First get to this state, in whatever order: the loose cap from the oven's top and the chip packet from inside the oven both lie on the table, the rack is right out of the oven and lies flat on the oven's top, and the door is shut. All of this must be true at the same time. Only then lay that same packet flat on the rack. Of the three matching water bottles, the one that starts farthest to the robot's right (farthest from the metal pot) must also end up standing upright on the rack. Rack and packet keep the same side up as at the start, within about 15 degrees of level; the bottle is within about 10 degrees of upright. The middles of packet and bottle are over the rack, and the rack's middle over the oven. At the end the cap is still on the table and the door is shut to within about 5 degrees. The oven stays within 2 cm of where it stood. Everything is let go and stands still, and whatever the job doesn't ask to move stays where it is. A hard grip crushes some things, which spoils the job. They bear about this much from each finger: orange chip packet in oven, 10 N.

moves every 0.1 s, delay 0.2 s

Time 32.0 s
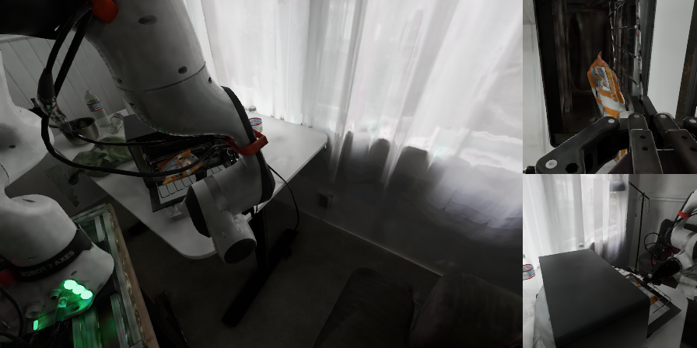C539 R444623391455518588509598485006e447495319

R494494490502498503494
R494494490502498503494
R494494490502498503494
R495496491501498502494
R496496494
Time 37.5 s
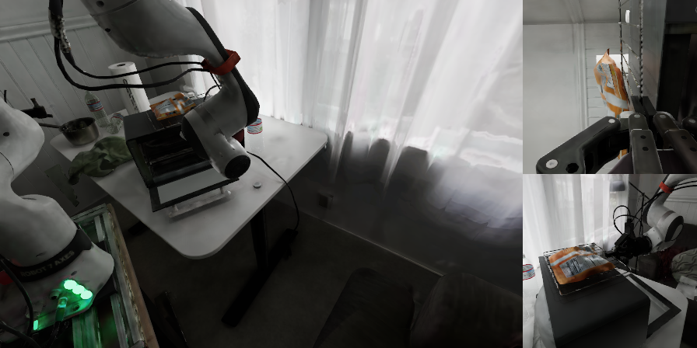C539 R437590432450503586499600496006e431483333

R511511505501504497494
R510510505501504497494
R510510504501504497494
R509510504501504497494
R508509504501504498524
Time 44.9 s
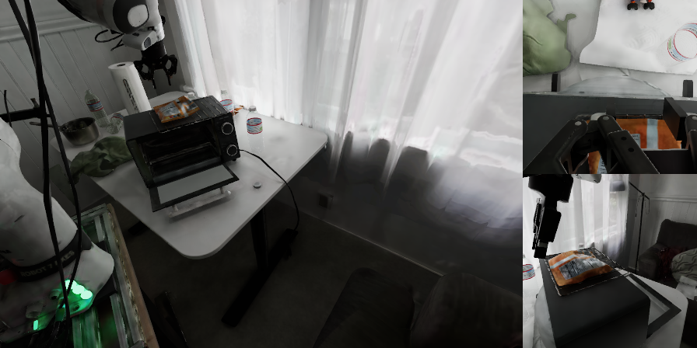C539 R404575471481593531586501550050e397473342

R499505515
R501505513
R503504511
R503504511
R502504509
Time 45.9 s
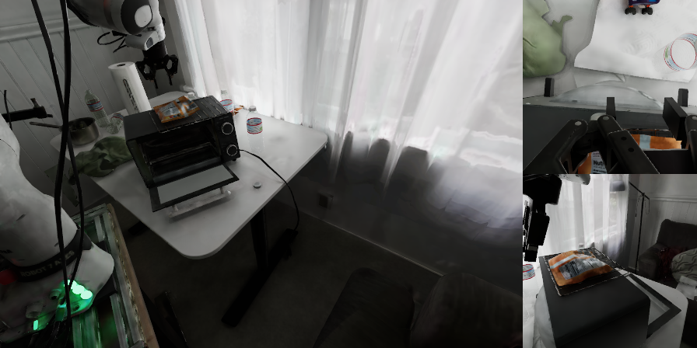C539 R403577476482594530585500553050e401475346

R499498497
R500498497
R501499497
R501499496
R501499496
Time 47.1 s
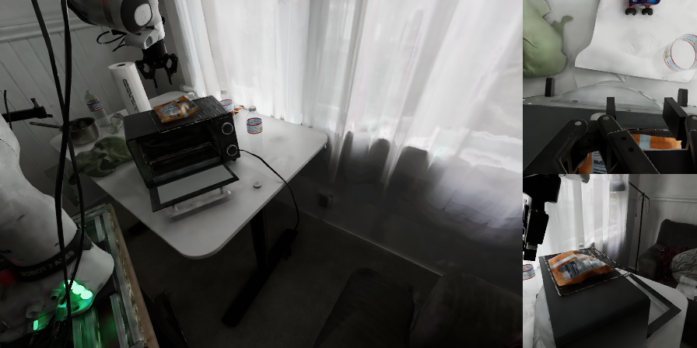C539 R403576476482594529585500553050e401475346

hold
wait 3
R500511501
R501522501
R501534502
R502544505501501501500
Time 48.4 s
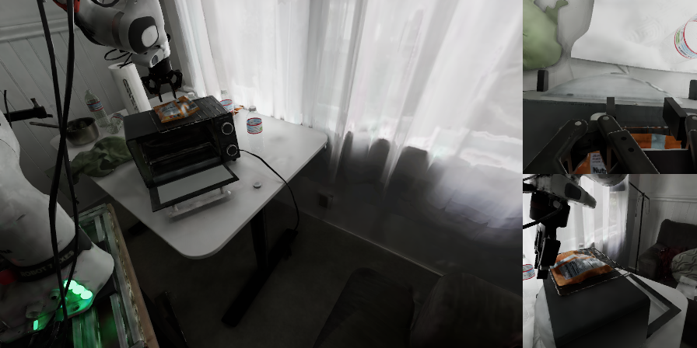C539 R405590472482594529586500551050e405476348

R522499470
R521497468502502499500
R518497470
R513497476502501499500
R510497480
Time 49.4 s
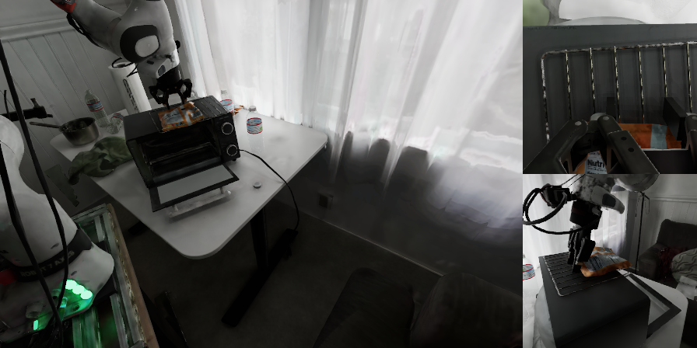C539 R417592456485594530590500544050e396472339

R503498495
R504498495
R505498494502499501500
R504498496
R502498498
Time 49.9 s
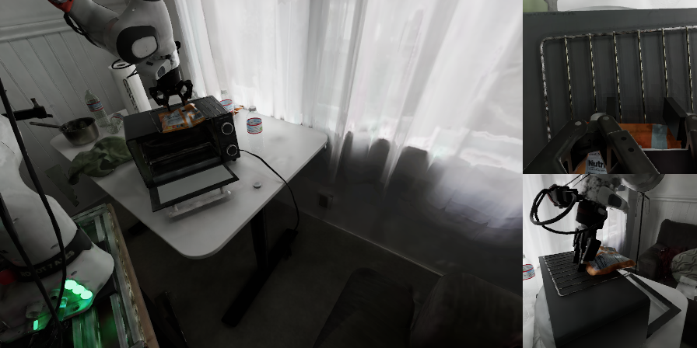C539 R419592452486594530590500543050e394472338

R500498500
R499498501
R499498501
R500498501
R500498501
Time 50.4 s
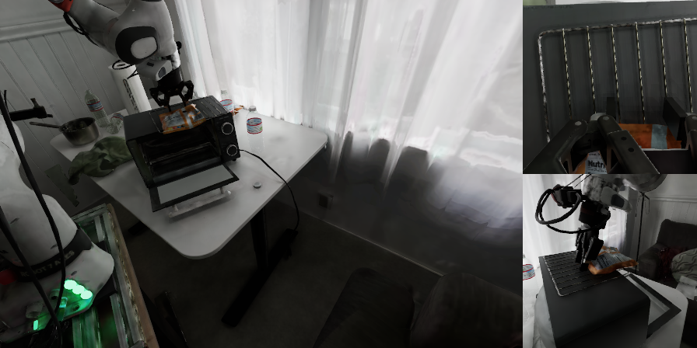C539 R420592451486594531590500543050e393471337

hold
R498499501
R498500501
R498500501
R498500501
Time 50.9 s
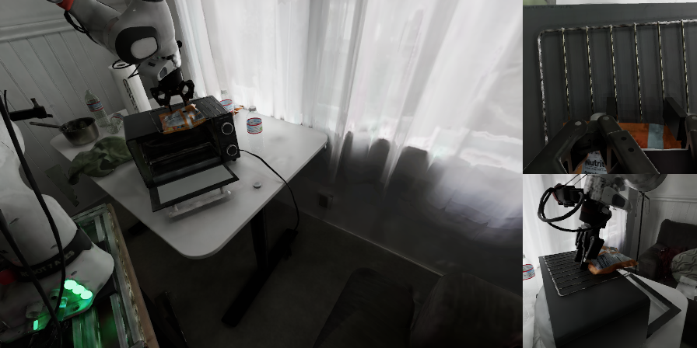C539 R420592451485594532590500544050e393471337

hold
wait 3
R501500498
R503500496
R503499494
R503499494
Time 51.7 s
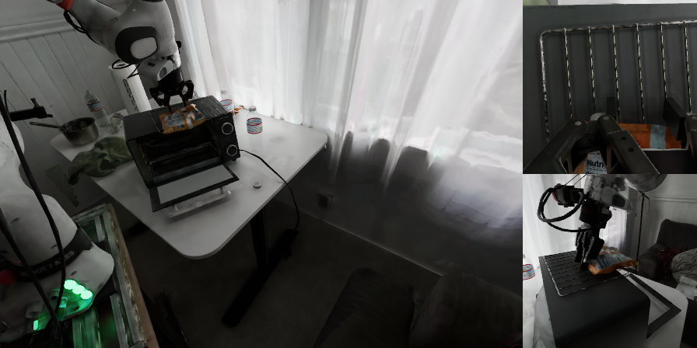C539 R420592451484594531590500544050e393471337

R502500495
R501500496
R500501496
R500501496
R500501496
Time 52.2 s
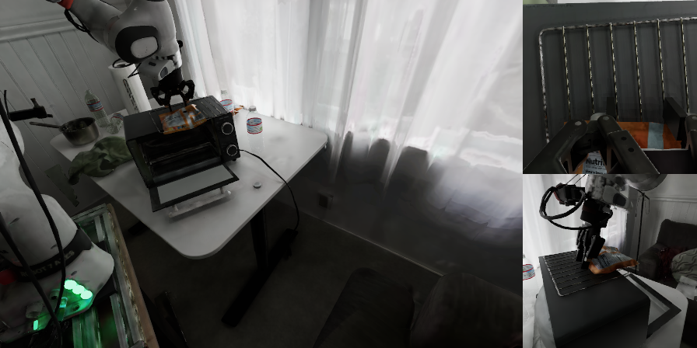C539 R421591451484593532590501544050e393471336

R500501497
R500501498
hold
hold
hold
hold
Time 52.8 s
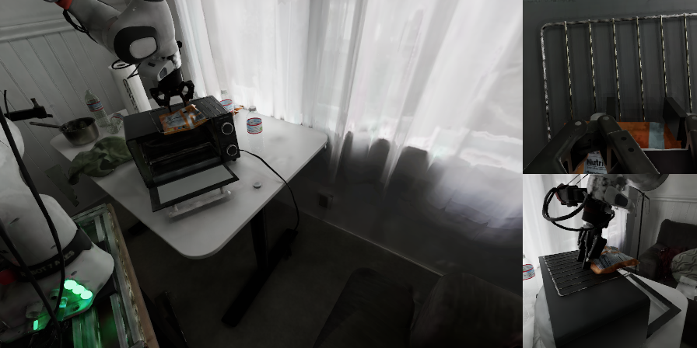C539 R420592450484594531590500544050e391471336

hold
R500486502501502502500
R499472503501504504500
R499453502501507508524
R500439500501509512524
R504444491501512515522
R508455481501515517513
R511472471501517520500
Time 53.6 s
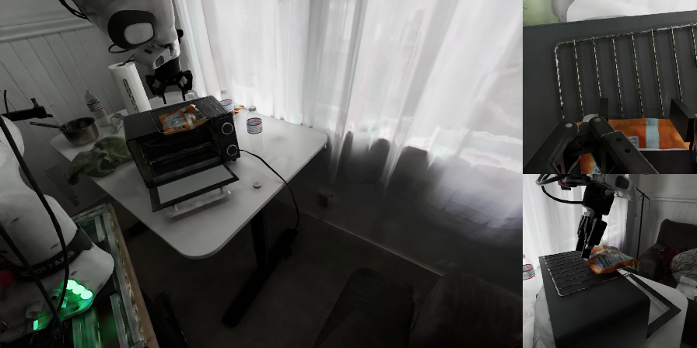C539 R420580450479592534592507538065e386470332

R513484465501518521500
R514492460500518522500
R515495457500517521500
R514495457500517521500
R514494457501518521500
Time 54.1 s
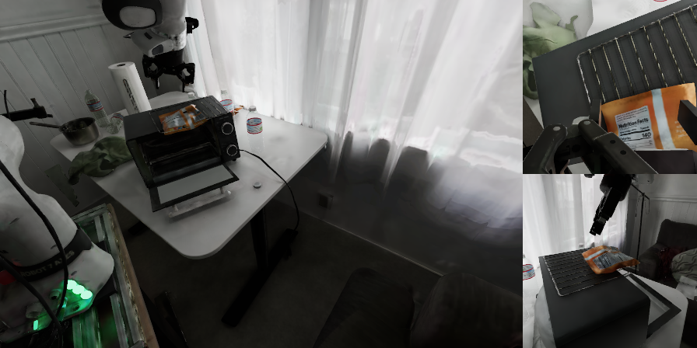C539 R423570440464583542593531519074e380470324

R514494457501518521500
R514494456501518522500
R513494456500518522500
R513494457499519523500
R513495458499519523500
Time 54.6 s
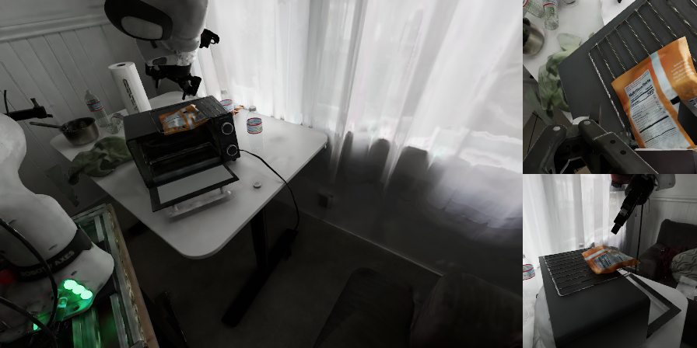C539 R429567425453570554584555502074e377470320

R513496459499519523500
R512502461498519524500
R512508462498520524500
R512518466498519525500
R511526469498519525500
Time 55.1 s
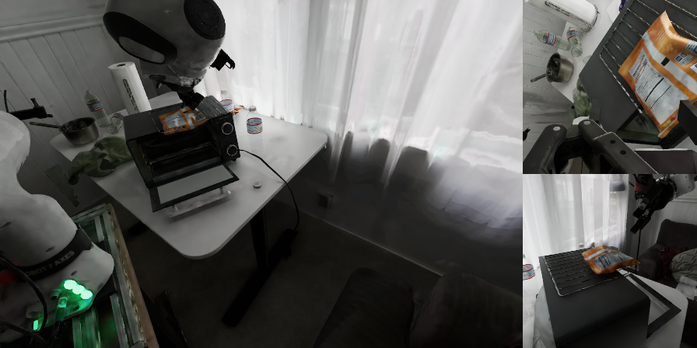C539 R434565411449555566565575489074e377470317

R512535472498519526500
R512540474499518527500
R507541487499517526500
R503538499499514523500
R500529504499509517500
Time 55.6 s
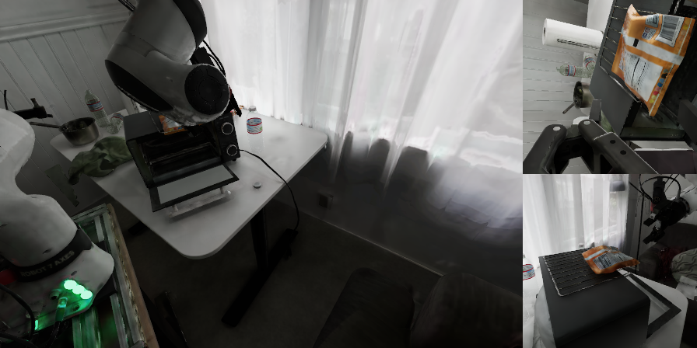C539 R438573401453540579540589478074e383469317

R497523509498506513500
R496519511498504509500
R494516513497503507500
R493516512497502505500
R494516510496501504500
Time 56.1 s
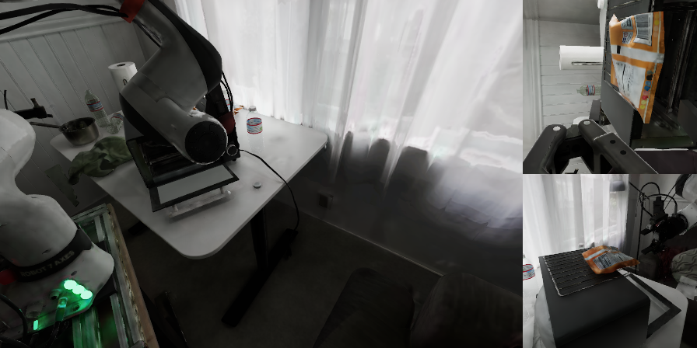C539 R437580403457530585520595477074e393469320

R496515506496501504500
R496515506496501504500
R496515506496501504500
R496516507496501504500
R496516506496500503500
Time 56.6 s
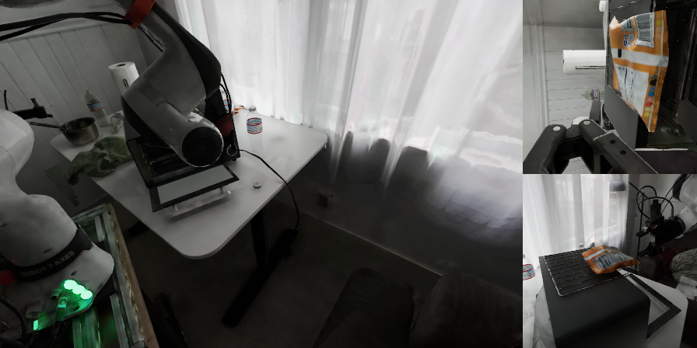C539 R436582407458528586516596477074e395469321

R497515504496500503500
R498513502496500502500
R499512500496499502500
R499511500496499501500
R499511500496499501500
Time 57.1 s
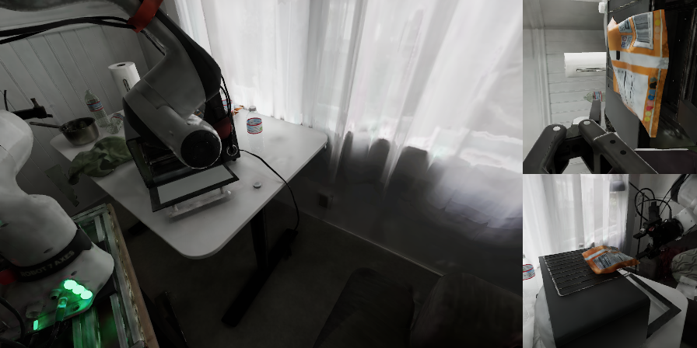C539 R435583409458527587514596476074e396470322

R499510500497499501500
R499507500
R500503500
hold
R502499500
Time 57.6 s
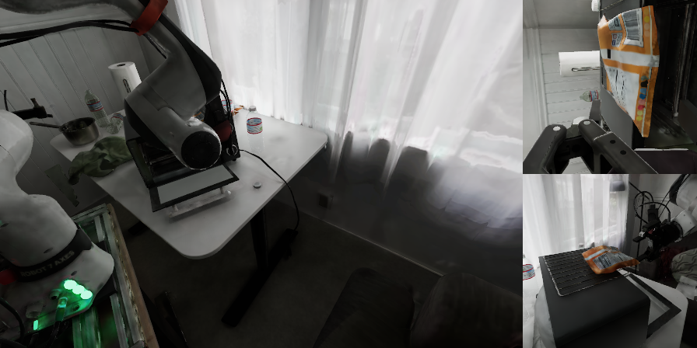C539 R434586409458529586514596474074e397470323

R502499500
hold
hold
hold
hold
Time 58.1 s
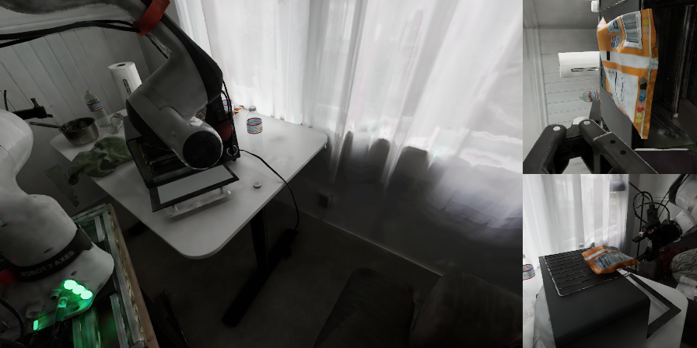C539 R435586409458529586514596474074e398470323

hold
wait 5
R497503507502500502500
R493506514505500503500
R489507522507501504500
R488505528509501504500
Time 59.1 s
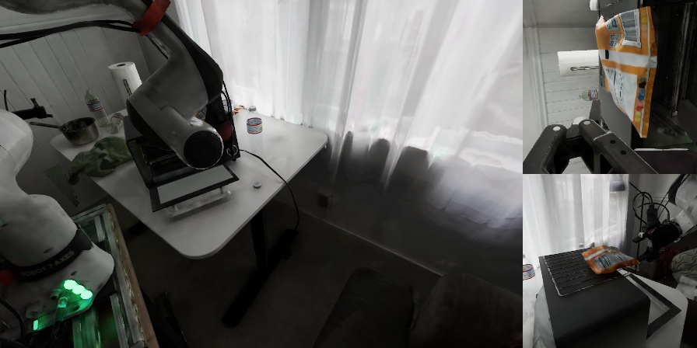C539 R434586409457530585513596473074e399470324

R489503528509501503500
R492500525509501501500
R495497521508502500500
R497496518508502500500
R497495516507502500500
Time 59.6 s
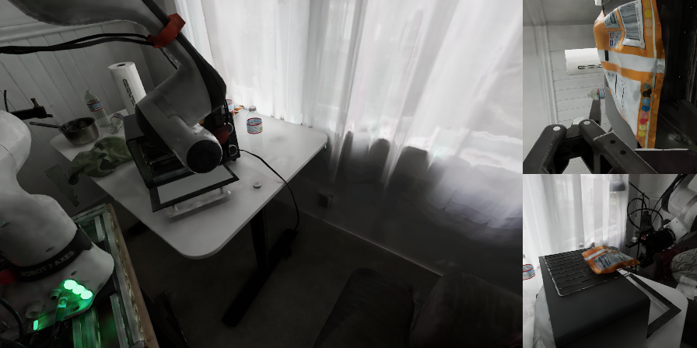C539 R429589416455524586508597478074e405471328

R497495514507502500500
R497495514506502500500
R497495514506502499500
R498495512506502499500
R499496510506502499500
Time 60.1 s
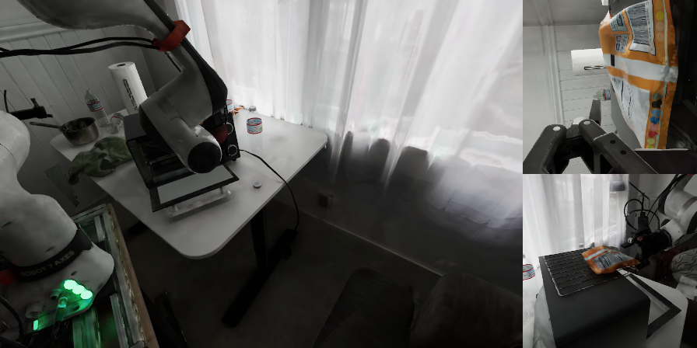C539 R428589420454520587506598481074e407472329

R500496507505503499500
R501496506505503499500
R501496505505503499500
R500496505505502498500
R499498504504502499500
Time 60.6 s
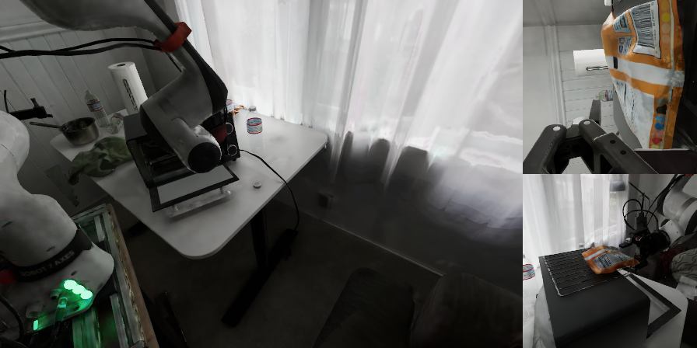C539 R427588421455519587506598482074e408472330

R499499502502501499460
R499500500501501500460
R499499499500500500460
R499499498500500500460
R499499498500500500470
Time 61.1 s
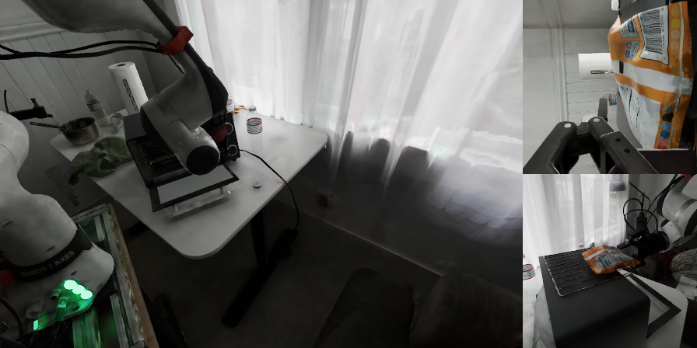C539 R428588423456516588507599486058e408473331

R500499498500500500479
R500499499500500500487
hold
hold
hold
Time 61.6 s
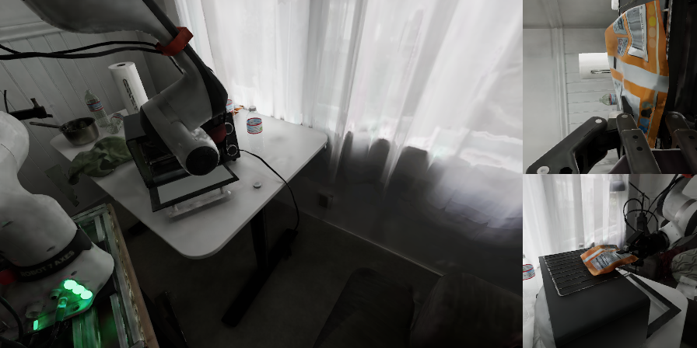C539 R427588423456516588507599486023e408473331

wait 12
R502492495503500502500
R504483492507500504500
R509479481509500505500
R514479470509499504500
R520486460506498503500
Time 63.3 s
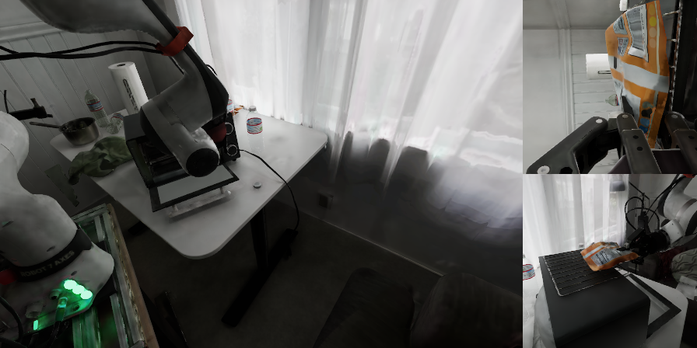C539 R428584422456511589504599490022e409473330

R524491455504498502500
R524495457502498501500
R525497458502497500500
R525499458501496500500
R525501460501496501500
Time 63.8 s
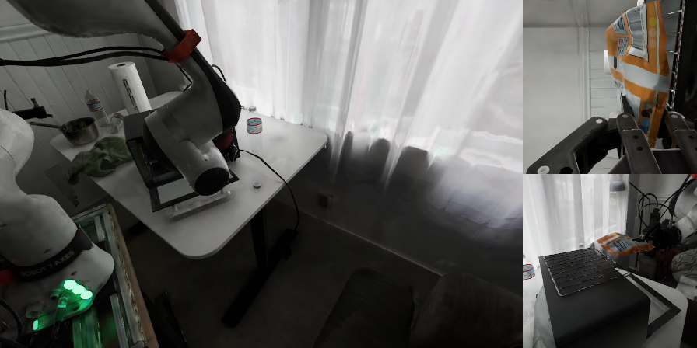C539 R434579408455503589501600497022e411473326

R526507458501494502500
R527512457501493502500
R528516456502492503500
R528521456502490503500
R527524456503489503500
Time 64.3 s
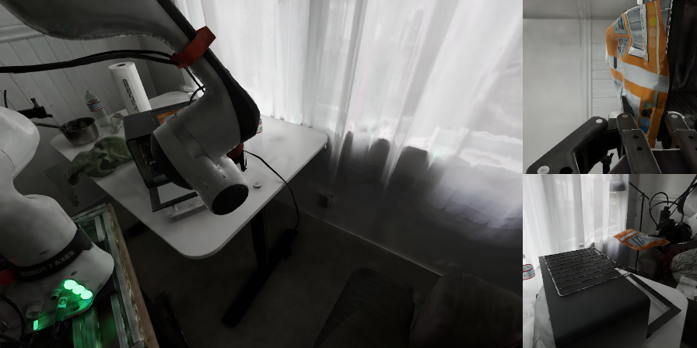C539 R441577393451503587502600498022e415474322

R527527456503488503500
R522524466503490503500
R522525465503489503500
R521525462503489503500
R523526457503488503500
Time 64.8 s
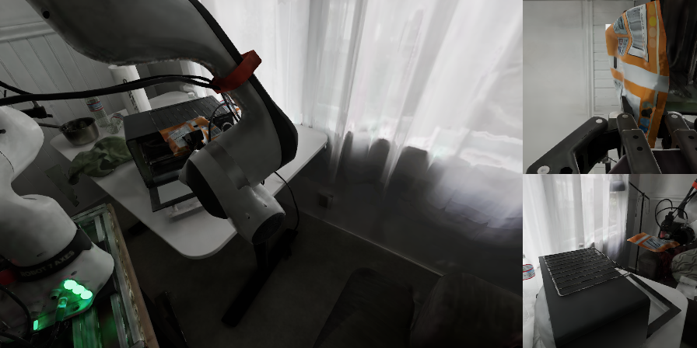C539 R449583379443500582499600499022e429481321

R521523464503490502500
R522524463504490502500
R522525461504489503500
R523527457504488503500
R520524465503490503500
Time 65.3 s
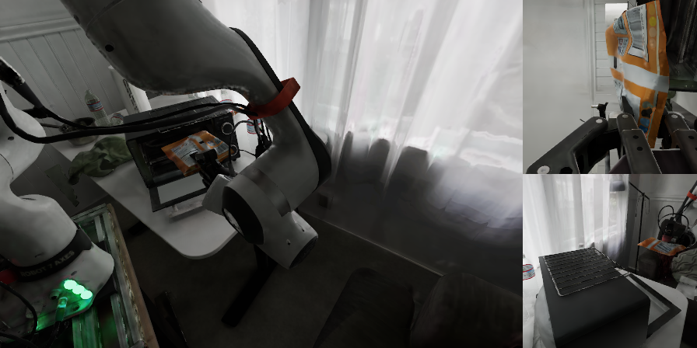C539 R455588367434498575498600501022e441489320

R519529465504491502500
R518534465504491502500
R518536465504490502500
R517542468504491503500
R516548471504492503500
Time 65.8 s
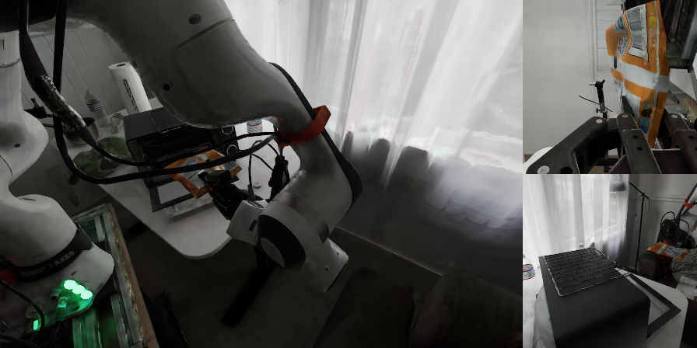C539 R460595355427496568496600502022e452500319

R512545477504494502500
R509548483504495502500
R507551487504496502500
R506550490504496502500
R504553492503497501500
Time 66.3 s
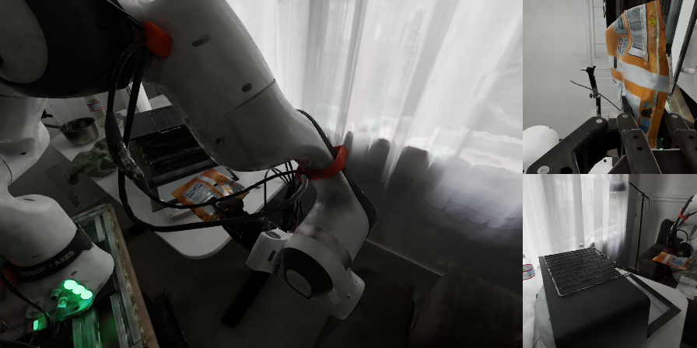C539 R464608348423495564494600502022e460513317

R503556494503497501500
R502553495503498500500
R502550496503498500500
R502546496503498499500
R503540497503499499500
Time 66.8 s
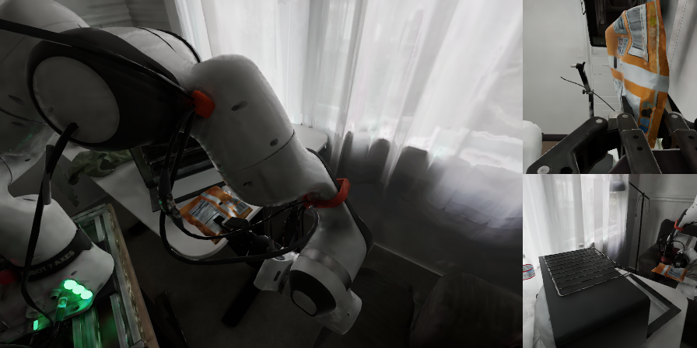C539 R465623347422493562492600502022e466526317

R503535497503499499500
R502531497503499499500
R501528498503500499500
R501526498503500499500
R500524498503500499500
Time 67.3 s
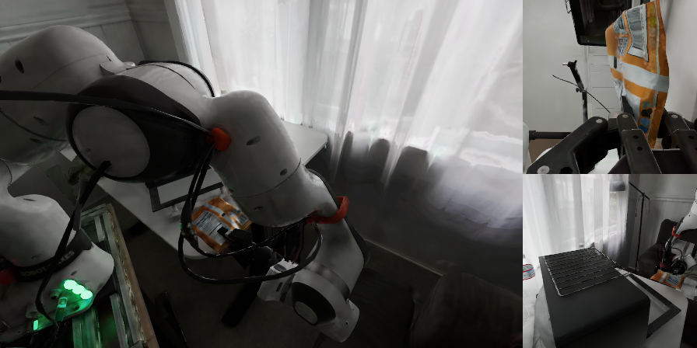C539 R465633346421492561492600502022e468535317

R500524499503500499500
R500524499503500499500
R500522499
R500519499
R500516500
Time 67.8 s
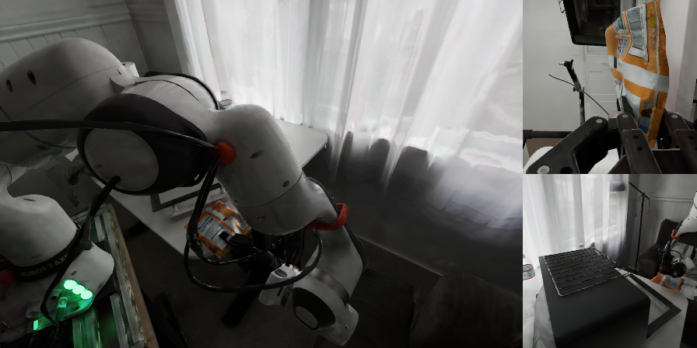C539 R465637346421492561492600502022e469539316

R500514500
R499513500
R499511499
R498508498
R499505498501500500540
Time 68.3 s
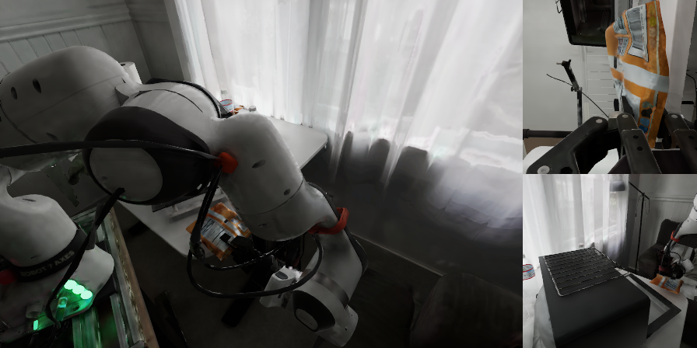C539 R466639346421492561493600504022e469542315

R500501499500499500540
R500499500500499499540
R500498501499499500536
R499497501499499500528
R499498501499500500519
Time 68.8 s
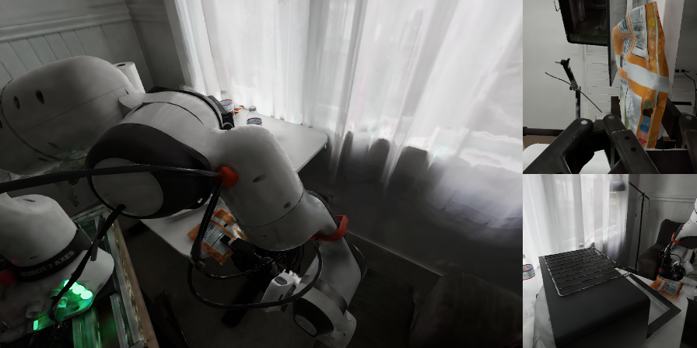C539 R466642346421491561493600505046e469545314

R499498500499500500511
R499498501
R499498501
R499498501
R499498500
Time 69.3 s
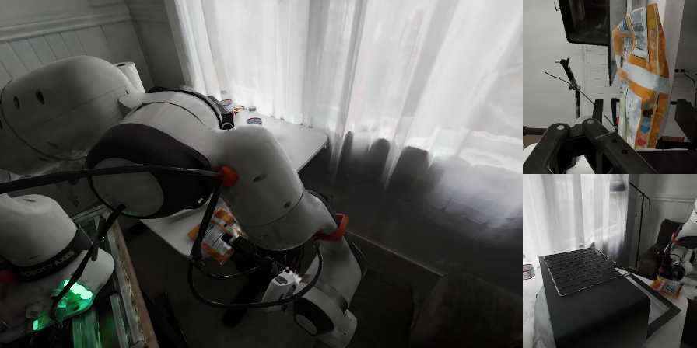C539 R466642346421491561493600505070e469544314

R498498500
R498498500
hold
hold
hold
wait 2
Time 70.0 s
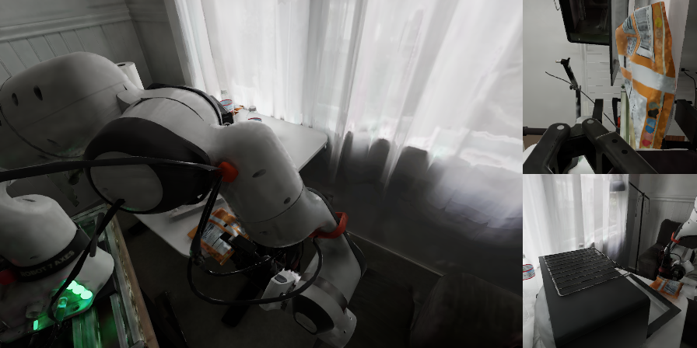C539 R465641346421492561493600505070e469543314

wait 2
R513501491
R525501482
R537500474
R544499470
R546501467
R534504474501500503500
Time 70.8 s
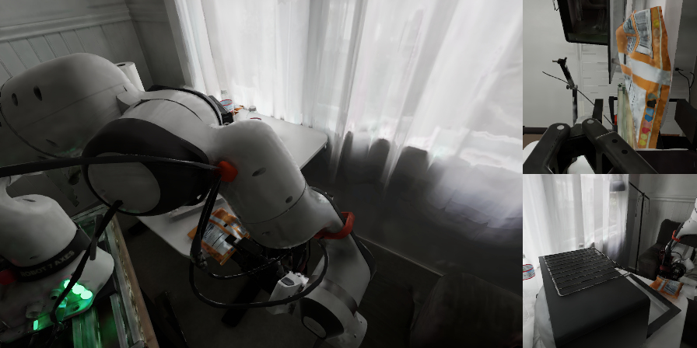C539 R471640342421495561496600503070e469544313

R531502492499499500460
R530498509498499498460
R528494518497498498460
R528489529496499496460
R525487536495500495460
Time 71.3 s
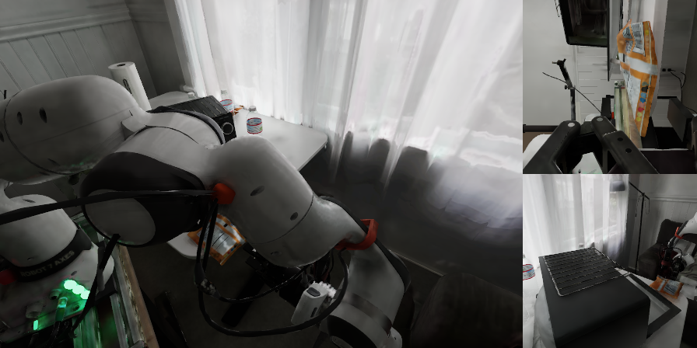C539 R483639337421499562499600501053e469550309

R525485542494501493460
R520486536495501495469
R518484537495502495479
R517483538494503494488
R518483541494503494500
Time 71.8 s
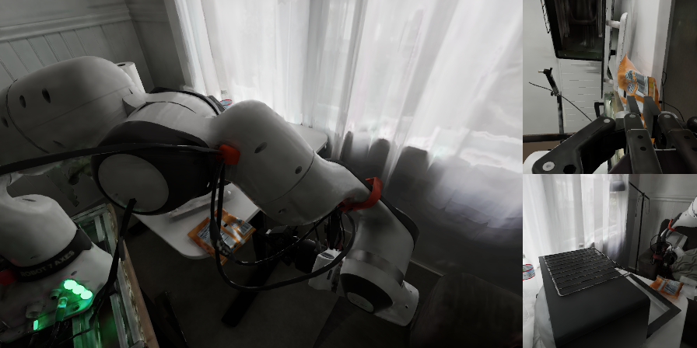C539 R492635349420510559508600494008e469544316

R514484534495503495500
R511485538495503495500
R508488541494503494500
R506490542494503494500
R495496543494503494500
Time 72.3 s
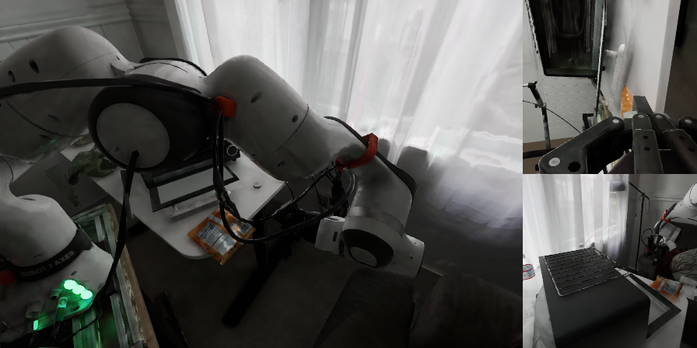C539 R498631362422523558519597487000e468535323

R484501543494503495500
R478504538495503496500
R470508534496503497500
R466511531497504497500
R463513530497504497500
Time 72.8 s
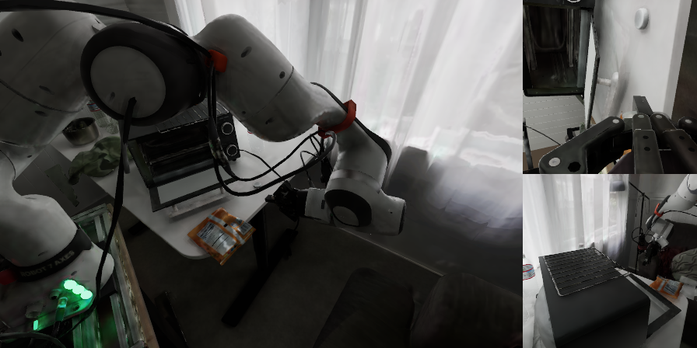C539 R495632376424535555528594480000e464525332

R472509522499503498500
R471508523500502497500
R472507524500502497500
R477505521501503497500
R478502522501502498500
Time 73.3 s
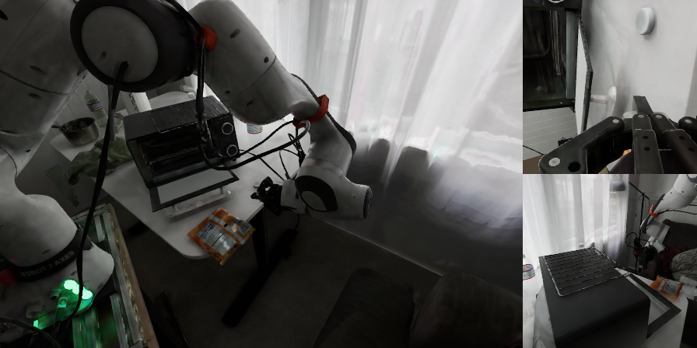C539 R484637385426541554531591474000e460517338

R481500522502502498500
R486498518502502498500
R488497518503502499500
R490496517503502499500
R491496517503502499500
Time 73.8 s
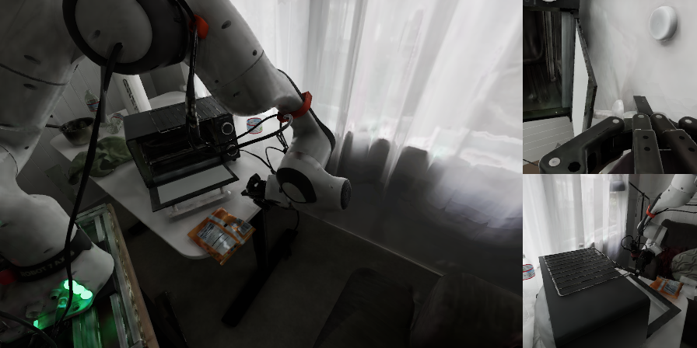C539 R476639391428544553533590472000e457513342

R493497516503502499500
R494497514503501500500
R495497513503501500500
R496497513503502500500
R496497514503502500500
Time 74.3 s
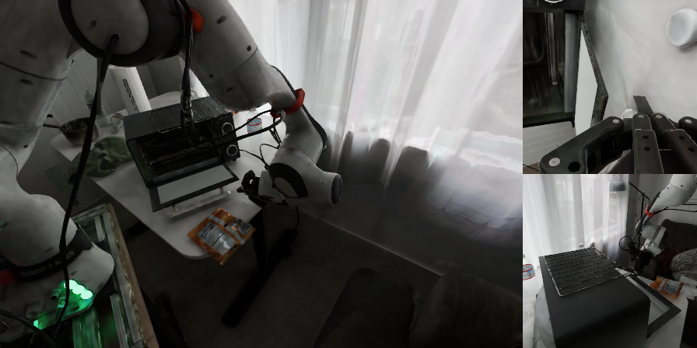C539 R473639395428544554534590472000e455511343

R496497513503502500500
R498497511503502499500
R500497509
R501497508
R501497508
